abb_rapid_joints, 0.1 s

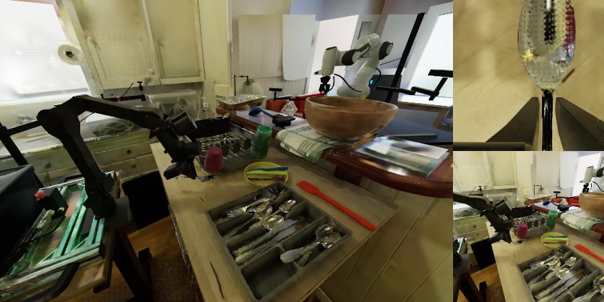R joints -19 86 66 -46 8 17, 323 -137 83, 34 -27 -90, -61 -79 0, 9. Camera 194 -638 430, 43 79 -45, 87 -49 -4
MoveAbsJ [-19.1,85.7,66.2,-45.9,8.2,17.0], vmax, fine, tool0;
g_MoveTo 8.9;

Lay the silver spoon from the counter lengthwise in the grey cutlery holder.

MoveAbsJ [-20.5,86.7,68.5,-46.9,7.6,15.9], vmax, fine, tool0;
g_MoveTo 0.0;
